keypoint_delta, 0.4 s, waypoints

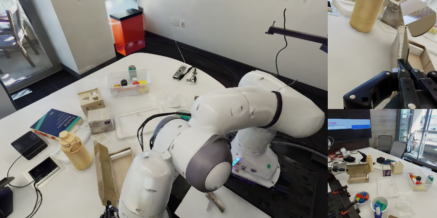R -229 796 222, -34 25 91, 81 -41 42, 3. Camera 904, 0 72 70, 100 0 0

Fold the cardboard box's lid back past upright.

R500503500504497502497501498
